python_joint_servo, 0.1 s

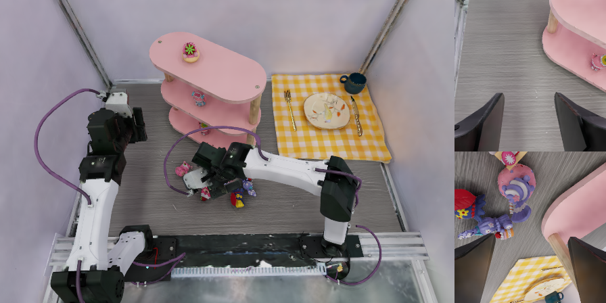R joints 65 106 91 -55 11 -52, 222 41 132, 31 23 -92, 83 40 38, 78. L joints 2 54 58 -26 0 2, 317 316 282, 93 3 -37, 2 -100 -3, 55. Camera -174 26 955, 50 0 -87, -1 -100 -1
right.servo_j([1.137, 1.858, 1.591, -0.955, 0.194, -0.914])
right.gripper.move(0.078)
left.servo_j([0.026, 0.937, 1.007, -0.448, 0.002, 0.031])
left.gripper.move(0.055)

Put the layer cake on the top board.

right.servo_j([1.209, 2.026, 1.812, -1.185, 0.190, -1.067])
right.gripper.move(0.077)
left.servo_j([0.024, 0.943, 1.007, -0.450, 0.002, 0.031])
